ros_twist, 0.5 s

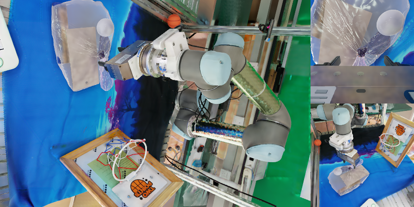R 596 -117 95, 0 0 -100, -77 -64 0, 86. Camera 1091 -68 661, -80 10 -59, -59 -18 78

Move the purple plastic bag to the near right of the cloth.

twist: {linear: {x: 0.001, y: 0.001, z: -0.051}, angular: {x: 0.01, y: 0.00, z: 0.00}}
gripper: {position: 0.051}
